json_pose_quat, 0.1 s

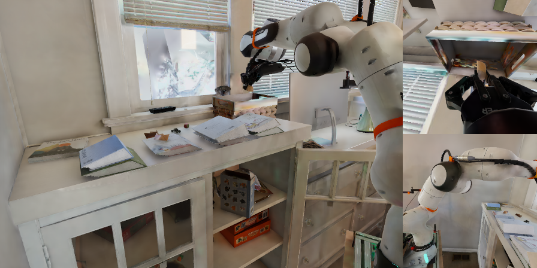R 626 -589 179, 48 -33 -81, 44 89 -11, 24. Camera 127 547 277, 55 -79 -27, -82 -57 -3
{"arm": {"position": [0.626, -0.589, 0.179], "rotation": [0.283, 0.201, 0.930, -0.119], "gripper": 0.024}}

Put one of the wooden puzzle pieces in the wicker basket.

{"arm": {"position": [0.626, -0.625, 0.171], "rotation": [0.282, 0.192, 0.932, -0.123], "gripper": 0.000}}
